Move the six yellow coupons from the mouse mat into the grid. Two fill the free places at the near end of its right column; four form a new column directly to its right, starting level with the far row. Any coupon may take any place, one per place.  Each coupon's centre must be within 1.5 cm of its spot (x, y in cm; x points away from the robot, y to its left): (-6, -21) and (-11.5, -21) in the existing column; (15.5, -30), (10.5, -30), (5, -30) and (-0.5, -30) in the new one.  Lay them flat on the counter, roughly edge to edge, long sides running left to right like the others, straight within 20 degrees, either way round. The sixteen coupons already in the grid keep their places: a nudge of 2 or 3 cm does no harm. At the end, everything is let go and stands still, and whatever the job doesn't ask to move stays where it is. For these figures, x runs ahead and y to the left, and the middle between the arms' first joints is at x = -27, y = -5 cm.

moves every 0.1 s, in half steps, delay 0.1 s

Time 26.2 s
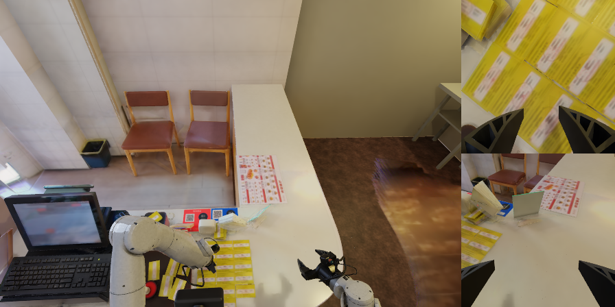C546 R586748338468557576592498540089e583718215 L465793355505597526574514434048e425662321

L267486523505410492500e355486439
L295500480499414488500e366498433
L334514447495420485500e380510428
L376522434496430483500e398518432
L417526429493444485500e420522440
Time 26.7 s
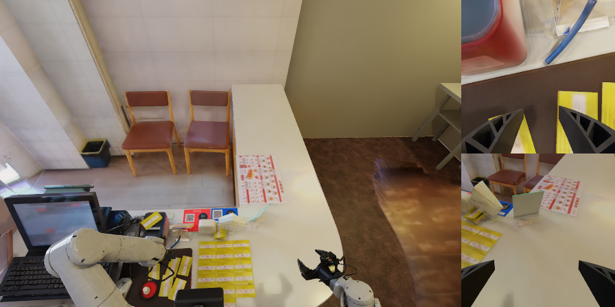C546 R586748338468557576592498540089e583718215 L416794350494597524600506501048e395660307

L448522441493460487500e442520454
L475512465497476492500e467512471
L493504487500490496500e485506486
hold
hold
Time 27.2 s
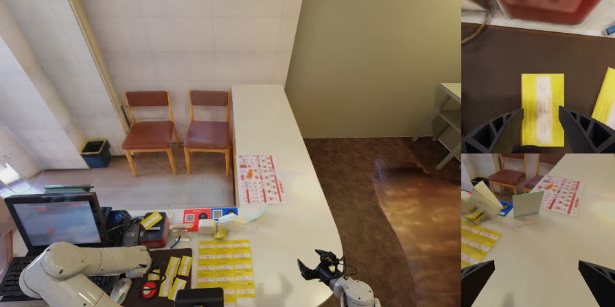C546 R586748338468557576592498540089e583718215 L409798341496598520598500521048e385664300

hold
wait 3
L503508494500504500516
L507516491500506500516
L507518489498504500509
L505514492
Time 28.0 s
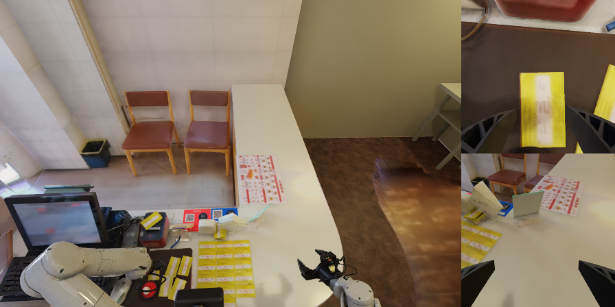C546 R586748338468557576592498540089e583718215 L410800340496598521598500518063e384665301

L502514498
L502518500
L502518500
L502514498
L500508498
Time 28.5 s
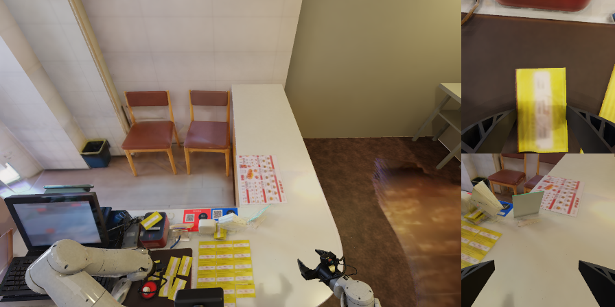C546 R586748338468557576592498540089e583718215 L410803340496598521598500518063e384667303

L502504500
L502502500500500498484
L500502500500498498484
L502502498498498500490
L502502498
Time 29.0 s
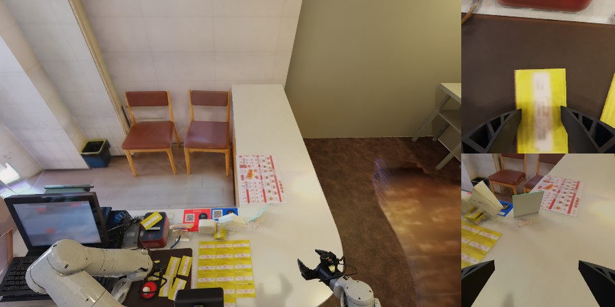C546 R586748338468557576592498540089e583718215 L410803341496598521598500519051e384667303

hold
hold
L500486498500500500506
L500470496
L532448503
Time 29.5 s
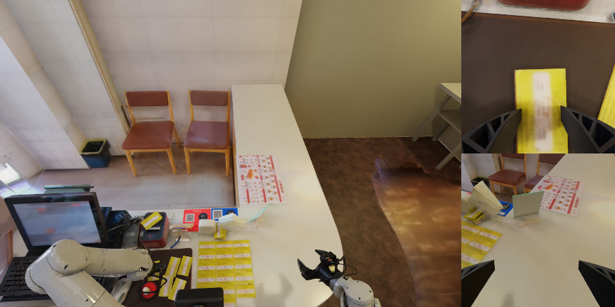C546 R586748338468557576592498540089e583718215 L410801340496598520598500518051e385666302

L560434506
L545456508
L513484507e497496492
Le492504495
hold
